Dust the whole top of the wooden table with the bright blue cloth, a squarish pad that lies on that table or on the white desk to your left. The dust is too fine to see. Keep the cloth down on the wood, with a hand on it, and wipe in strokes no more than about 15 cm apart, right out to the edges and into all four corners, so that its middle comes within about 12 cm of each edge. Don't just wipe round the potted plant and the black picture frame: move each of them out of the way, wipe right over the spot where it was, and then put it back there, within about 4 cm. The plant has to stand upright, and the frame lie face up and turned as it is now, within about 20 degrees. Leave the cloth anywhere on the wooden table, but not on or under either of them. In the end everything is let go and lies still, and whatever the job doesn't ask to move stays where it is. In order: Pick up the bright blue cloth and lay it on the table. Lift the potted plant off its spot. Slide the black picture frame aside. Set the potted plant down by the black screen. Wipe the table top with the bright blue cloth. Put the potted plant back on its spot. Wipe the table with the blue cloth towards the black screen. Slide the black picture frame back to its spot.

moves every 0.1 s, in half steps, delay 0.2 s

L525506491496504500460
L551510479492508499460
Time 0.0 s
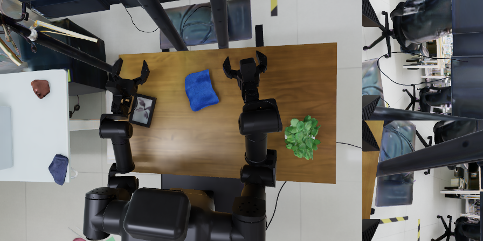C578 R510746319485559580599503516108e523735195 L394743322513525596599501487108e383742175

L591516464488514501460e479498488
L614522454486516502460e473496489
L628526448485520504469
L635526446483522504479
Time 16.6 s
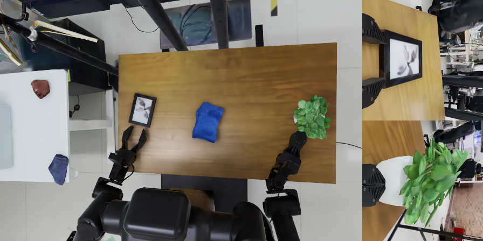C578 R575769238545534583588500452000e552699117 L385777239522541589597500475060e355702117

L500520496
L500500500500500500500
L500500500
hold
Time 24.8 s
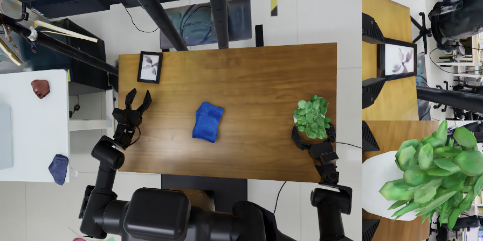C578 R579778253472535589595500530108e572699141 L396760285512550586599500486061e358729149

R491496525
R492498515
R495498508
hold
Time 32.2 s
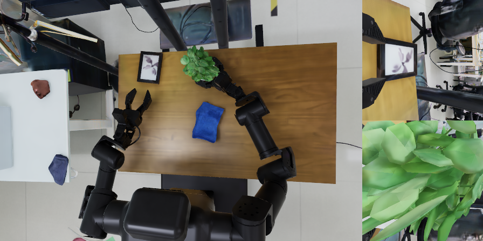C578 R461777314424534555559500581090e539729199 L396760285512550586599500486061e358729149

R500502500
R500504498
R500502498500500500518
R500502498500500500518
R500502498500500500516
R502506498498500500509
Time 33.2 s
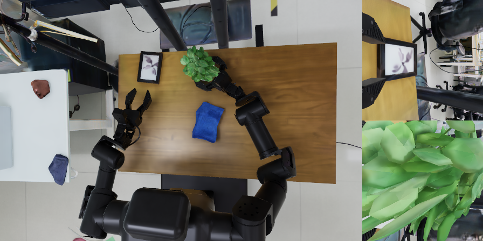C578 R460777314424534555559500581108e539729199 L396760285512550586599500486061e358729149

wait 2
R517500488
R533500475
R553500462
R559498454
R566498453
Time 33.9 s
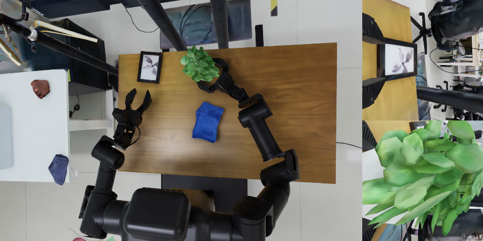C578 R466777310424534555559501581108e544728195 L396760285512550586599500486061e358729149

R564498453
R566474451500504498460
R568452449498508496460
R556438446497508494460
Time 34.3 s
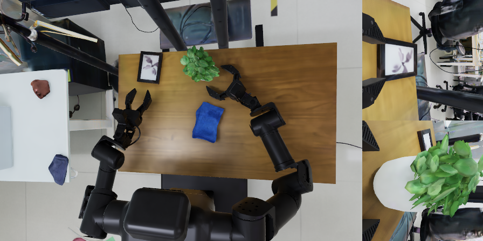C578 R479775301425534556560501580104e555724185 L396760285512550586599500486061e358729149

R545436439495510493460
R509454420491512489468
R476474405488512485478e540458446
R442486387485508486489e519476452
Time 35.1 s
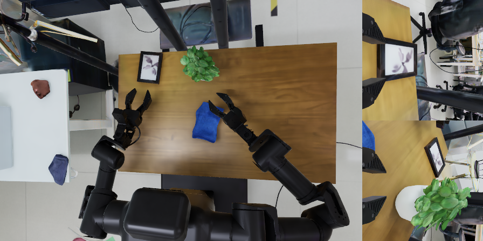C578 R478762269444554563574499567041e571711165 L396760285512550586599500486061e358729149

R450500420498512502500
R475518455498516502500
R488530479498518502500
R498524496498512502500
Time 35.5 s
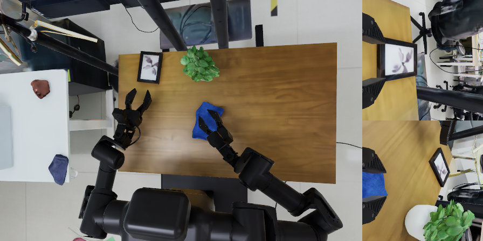C578 R469762254451556567580499560041e568714158 L396760285512550586599500486061e358729149

R495512493
R498500500
hold
hold
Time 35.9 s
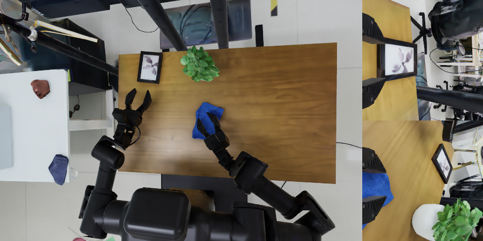C578 R469765253454556569583500556041e565716155 L396760285512550586599500486061e358729149

hold
hold
hold
hold
hold
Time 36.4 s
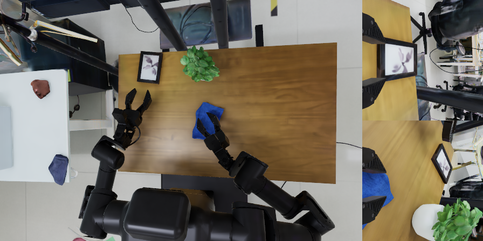C578 R469765253454556569583501556041e565716155 L396760285512550586599500486061e358729149

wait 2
R500506500
R500512500
R500516500
R500516500
R502518500
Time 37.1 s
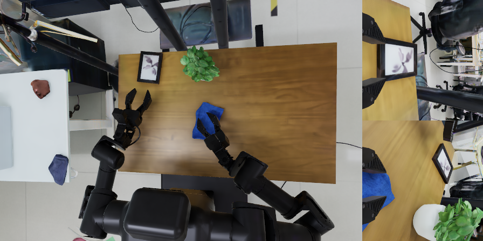C578 R469766253454556569583501555041e564717155 L396760285512550586599500486061e358729149

R502520500
R502522498
R502524496
R505522494
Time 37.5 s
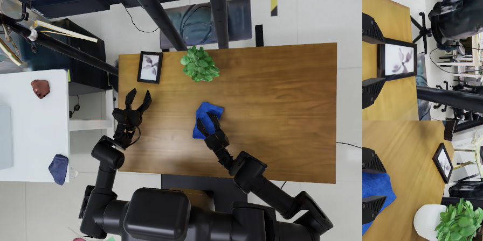C578 R469768254453555569583501555041e564717155 L396760285512550586599500486061e358729149

R500500500500500500500
hold
hold
R502504500
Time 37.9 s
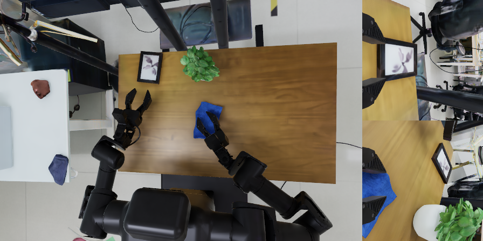C578 R468768254453554570583501555041e564717155 L396760285512550586599500486061e358729149

R502504500
hold
hold
hold
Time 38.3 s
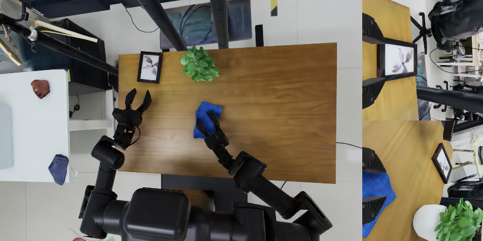C578 R468768254453554570583501555041e564717155 L396760285512550586599500486061e358729149

hold
hold
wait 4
R505508490498508498500
R512514483496514496500
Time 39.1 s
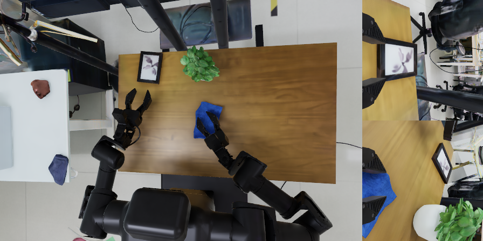C578 R468768254453554570583501555041e563717154 L396760285512550586599500486061e358729149

R521514456494518495500
R533514435494522497500
R539514418492524499500
R541510416492524499500
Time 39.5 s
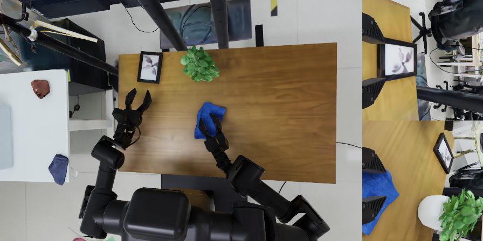C578 R474769249465556575590499543041e562716148 L396760285512550586599500486061e358729149

R544508414490526499500
R548506411488528499500
R548506407486528500500
R551506405486530500500
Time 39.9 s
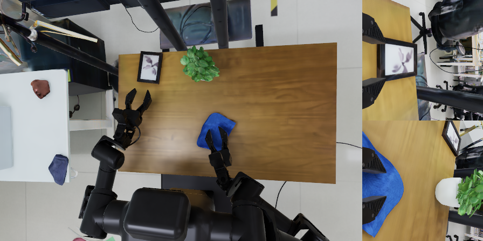C578 R484770234481560578597499524041e563708136 L396760285512550586599500486061e358729149

R550506407486528500500
R546506409486528500500
R536506428486524500500e487458454
R524506446488522501500
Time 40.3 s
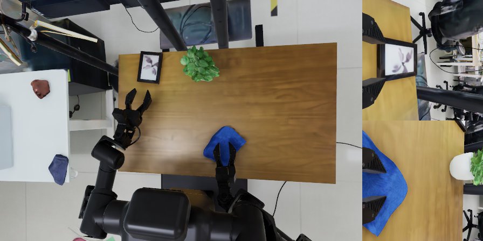C578 R495771217497566575600500504041e563698126 L396760285512550586599500486061e358729149

R513504469492514501500
R504504484496504502500
R499504492
R499504494
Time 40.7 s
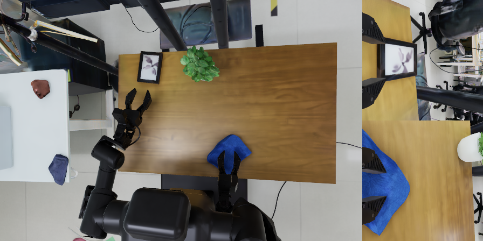C578 R499771211504569572600500494041e561694121 L396760285512550586599500486061e358729149

R499504494
R499504494
R499504494
R499504494
R529504489496518502500
R558504482494536501500
R591506474492548501500
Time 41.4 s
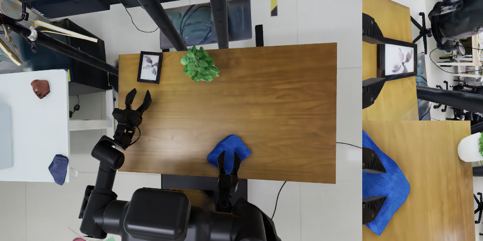C578 R500771211506570571600501490041e560693119 L396760285512550586599500486061e358729149

R608506470494554501500
R618506471496556500500
R618506473498556498500
R621506479498552496500
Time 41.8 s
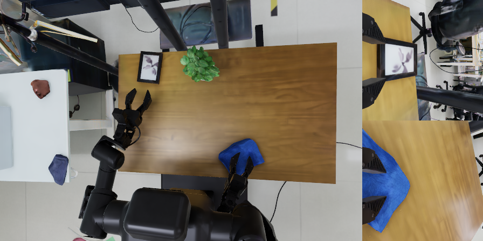C578 R520771207530572563589502455041e555690114 L396760285512550586599500486061e358729149

R620504485500550496500
R622504487503544494500e466502480
R620504487505540492500e466506482
R620504485505538490500
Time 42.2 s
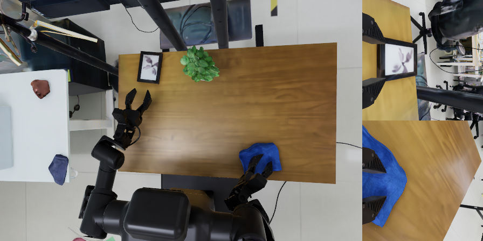C578 R544771205551570550569501428041e550689110 L396760285512550586599500486061e358729149

R620504487503536490500
R618504489503530490500
R618502489505526489500
R618502489503524490500e488516501
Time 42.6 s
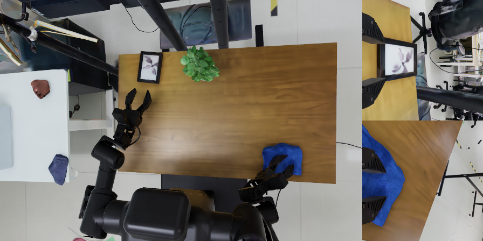C578 R567771204566564539550501414041e546691108 L396760285512550586599500486061e358729149

R616504489503522490500e490518503
R610502488503518490500
R600504489503514492500
R569504512500508496500
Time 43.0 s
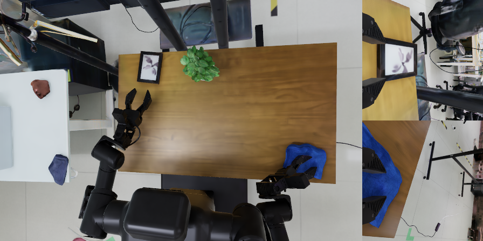C578 R590770203575558531538501408041e546694110 L396760285512550586599500486061e358729149

R541504531
R515504564500498500500
R503504585e517556548
R494504606502492502500e518562560
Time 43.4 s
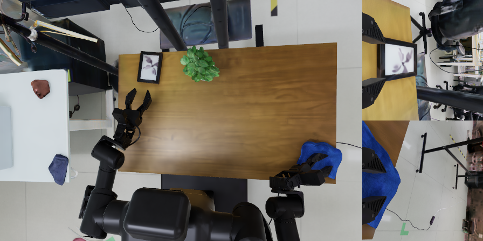C578 R601770208578555529535500406041e550699115 L396760285512550586599500486061e358729149

R493504614502488502500
R495504616500486502500
R493504618502486502500
R493504620502486502500e514548578
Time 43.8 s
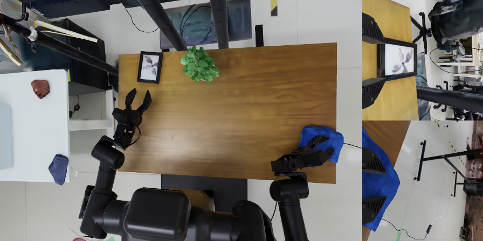C578 R601770229576555533541499409041e555709128 L396760285512550586599500486061e358729149

R491504618502486504500e507546579
R491504620502484504500
R491504620502484502500
R491506618500482502500
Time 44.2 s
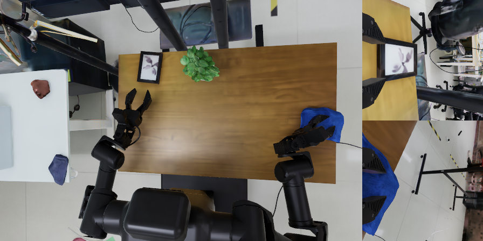C578 R602770252573555541549500413041e559716144 L396760285512550586599500486061e358729149

R489506618500482502500
R489506618500482502500e499520582
R487506617500480504500e495518582
R489506616500480504500
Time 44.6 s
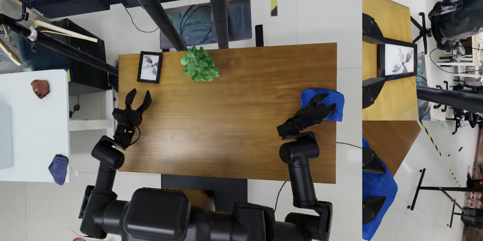C578 R602770276567555549559499420041e562720160 L396760285512550586599500486061e358729149

R489506616500480502500
R489506616500480502500
R487506615500480502500
R489506597500482502500
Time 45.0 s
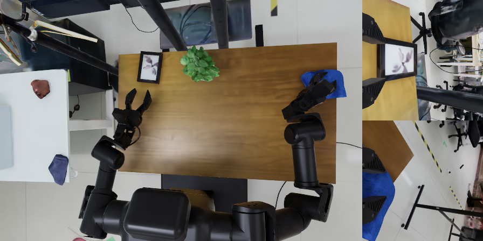C578 R601770299560555558570500428041e562720177 L396760285512550586599500486061e358729149

R487506579498484500500
R489506567498484500500
R489506565500484502500
R492506537500492502500e487500529
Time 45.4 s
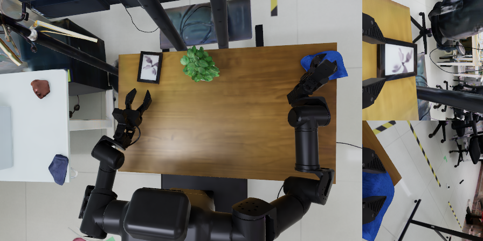C578 R600770316552555565578500437041e560719190 L396760285512550586599500486061e358729149

R493508511e489506511
R490508501
R490506501
R490506501
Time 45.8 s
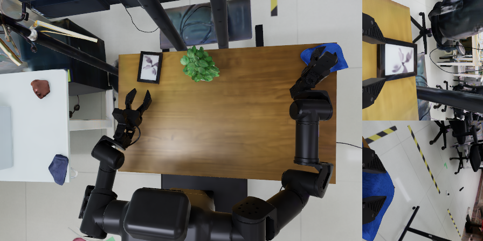C578 R601770321550556566580500439041e559718195 L396760285512550586599500486061e358729149

R490506501
R490506499
R492506499
R492506501
R490506501
R492506499
R492506499
R492506499
R492506499
R464506500498492500500
R438506499498488500500
R410508496500486500500
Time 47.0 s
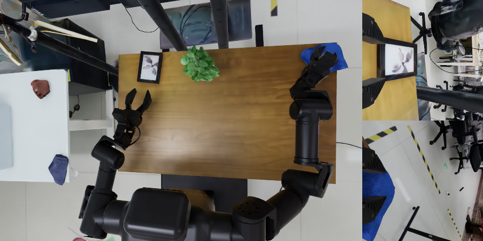C578 R599770321549556567580500440041e559719194 L396760285512550586599500486061e358729149

R394508494500486500500
R382508495498484502500
R380508497498484502500
R380508497498484502500
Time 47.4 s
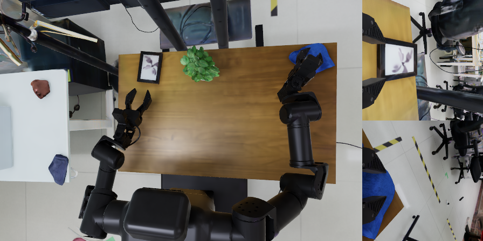C578 R581770320544556571585500448041e557721191 L396760285512550586599500486061e358729149

R378508495498484502500
R378506495496484502500e464526496
R378506495496484504500e460526500
R380506495495484506500
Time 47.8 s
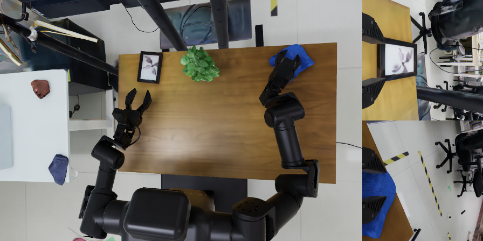C578 R558770320536557574590499457041e553724190 L396760285512550586599500486061e358729149

R382506495496486504500
R378506497496486504500
R374506496496484504500
R385506487494486503500
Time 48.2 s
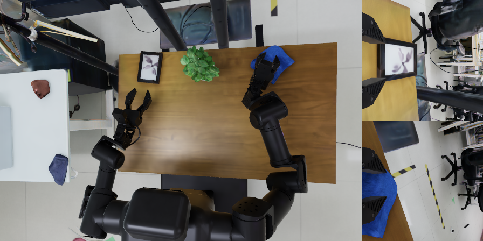C578 R537770319529560575593500464041e546728192 L396760285512550586599500486061e358729149

R394506478494488503500
R427506448494490503500e477518471
R454506421494492503500e496518443
R487506398494498501500
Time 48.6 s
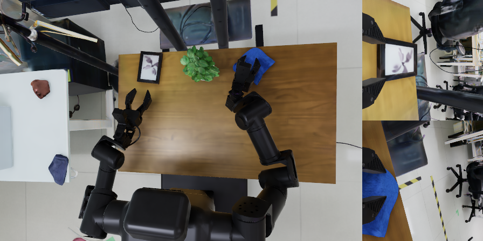C578 R518770315522563575596500472041e541731190 L396760285512550586599500486061e358729149

R496506389494500501500
R501506385494500501500
R501506385494500501500
R518506405496502502500
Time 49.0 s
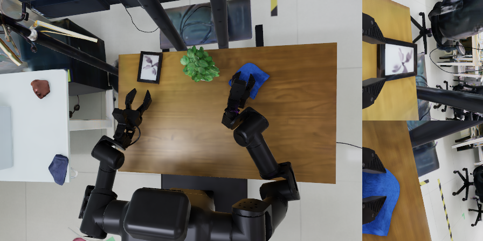C578 R516771294520566572596500473041e543732176 L396760285512550586599500486061e358729149

R534506425498504502500e520486424
R571506458498506500500e529478441
R597506476500506498500
R620504489500508496500
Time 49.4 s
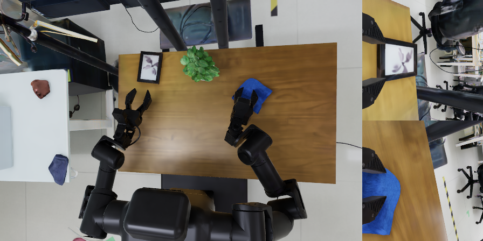C578 R521771281520567571596502471041e549729163 L396760285512550586599500486061e358729149

R620506489500508496500
R621504493502508496500
R622504491504508496500
R620504491505508494500e516474464
